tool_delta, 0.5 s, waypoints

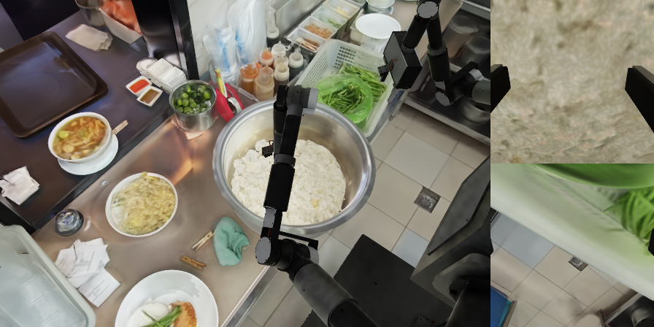R 454 877 835, -3 100 1, -6 -1 100, 82. L 104 932 572, 7 100 -6, 3 6 100, 60. Camera 1043, 0 85 53, 100 0 0

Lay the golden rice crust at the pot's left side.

R502500498500500500500 L408401496501495518499
